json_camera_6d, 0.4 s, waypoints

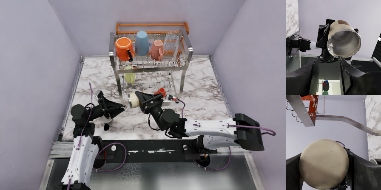R -16 7 649, -47 -79 40, 0 45 89, 67. L -112 60 659, 89 -41 21, -10 -62 -78, 35. Camera 855, 0 -49 -87
{"right": {"position": [-0.016, 0.007, 0.649], "rotation": [0.884, -0.419, 0.210, 0.004, 0.455, 0.891], "gripper": 0.067}, "left": {"position": [-0.112, 0.060, 0.659], "rotation": [-0.451, -0.668, 0.591, -0.104, -0.619, -0.779], "gripper": 0.035}}

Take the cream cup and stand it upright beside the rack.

{"right": {"position": [-0.017, 0.009, 0.653], "rotation": [0.880, -0.431, 0.199, 0.024, 0.459, 0.888], "gripper": 0.027}, "left": {"position": [-0.112, 0.060, 0.659], "rotation": [-0.450, -0.665, 0.596, -0.104, -0.624, -0.775], "gripper": 0.036}}
